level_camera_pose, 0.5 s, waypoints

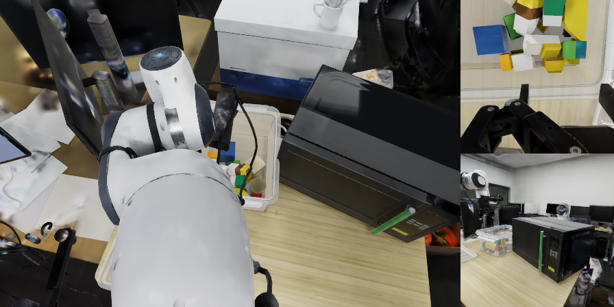R -73 685 365, 11 99 0, -13 2 -99, 75. Camera 889, 0 88 48, 100 0 0
R482671341511599500487502401075

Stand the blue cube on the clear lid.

R487679362511599497494497400075
